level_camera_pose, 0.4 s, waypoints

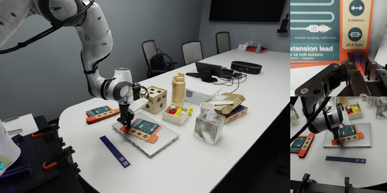R -109 582 800, 2 100 1, -56 2 -83, 18. Camera 629, -1 44 90, 100 2 0
R473645450502600501444502417018

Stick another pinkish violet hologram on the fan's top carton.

R473646450502600502444503417028
